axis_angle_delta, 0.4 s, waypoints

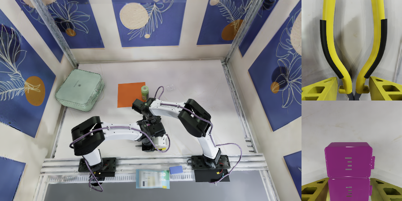R 236 0 15, 10 -7 -99, -37 -93 3, 41. L 99 17 17, 0 -13 -99, -100 -2 0, 33. Camera -160 -5 959, 51 1 -86, -2 -100 -3

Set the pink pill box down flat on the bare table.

right position: 0.6 0.2 -1.0; rotation: 0.26 -0.69 0.67 1.5; gripper: 3.6
left position: 0.0 -1.1 -1.3; rotation: -0.95 -0.02 -0.30 1.9; gripper: 3.0
